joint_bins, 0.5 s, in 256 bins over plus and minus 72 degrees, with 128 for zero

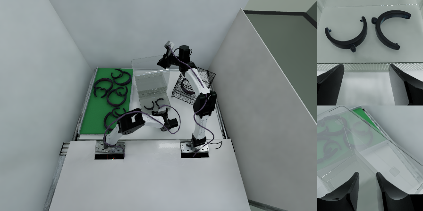R joints 12 116 114 -13 -46 -10, 514 -39 340, 45 87 -19, 89 -46 -2, 23. L joints -69 126 79 -37 -74 -82, 258 -33 60, 93 24 -29, 24 -97 -4, 66. Camera -164 1 964, 47 -4 -88, -2 -100 4

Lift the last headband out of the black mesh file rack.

124 118 130 115 150 135 67 128 127 130 121 130 125 248
